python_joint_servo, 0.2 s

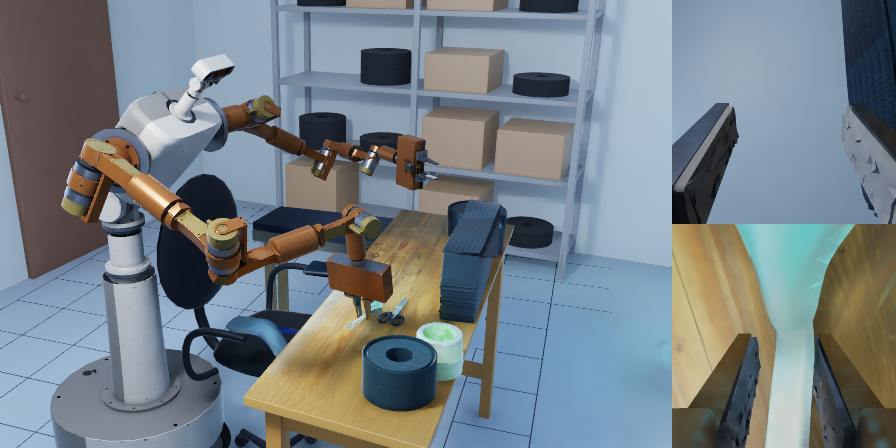R joints 16 59 32 -72 70 88 -27, 595 -159 59, 5 20 -98, 98 -22 0, 17. L joints 23 34 -60 -103 -3 11 32, 643 361 291, 81 -59 -2, -2 1 -100, 36. Camera 1075 -1678 875, -32 88 -34, 94 34 0
right.servo_j([0.287, 1.033, 0.566, -1.249, 1.218, 1.542, -0.473])
right.gripper.move(0.017)
left.servo_j([0.406, 0.590, -1.039, -1.806, -0.057, 0.200, 0.562])
left.gripper.move(0.036)

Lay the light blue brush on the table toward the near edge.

right.servo_j([0.296, 1.119, 0.559, -1.176, 1.194, 1.529, -0.511])
right.gripper.move(0.000)
